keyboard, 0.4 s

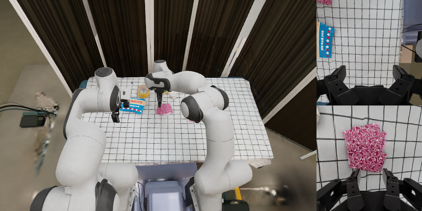R 27 1133 750, 1 95 -32, 4 -32 -95, 42. L -201 884 512, 2 100 -1, 2 -1 -100, 85. Camera 1202, 1 84 54, 100 -2 0

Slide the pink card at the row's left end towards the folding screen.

R> f9 s3 x42
